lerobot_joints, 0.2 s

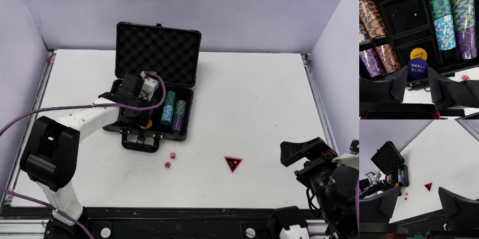R joints 9 19 60 -62 13 43, 134 -296 303, 94 -7 -34, -27 -77 -58, 91. L joints -25 102 68 -22 1 1, 381 132 70, 50 -24 -83, -43 -90 0, 47. Camera -164 9 954, 52 -1 -85, 0 -100 1
{"right_j1.pos": 8.7, "right_j2.pos": 18.6, "right_j3.pos": 59.7, "right_j4.pos": -61.9, "right_j5.pos": 12.9, "right_j6.pos": 42.9, "right_grip.pos": 100, "left_j1.pos": -24.7, "left_j2.pos": 102.0, "left_j3.pos": 67.7, "left_j4.pos": -22.1, "left_j5.pos": 0.6, "left_j6.pos": 0.7, "left_grip.pos": 52}

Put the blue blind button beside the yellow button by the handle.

{"right_j1.pos": 8.7, "right_j2.pos": 18.6, "right_j3.pos": 59.7, "right_j4.pos": -61.9, "right_j5.pos": 12.9, "right_j6.pos": 42.9, "right_grip.pos": 100, "left_j1.pos": -24.8, "left_j2.pos": 104.5, "left_j3.pos": 62.8, "left_j4.pos": -9.6, "left_j5.pos": 0.1, "left_j6.pos": -1.0, "left_grip.pos": 4}
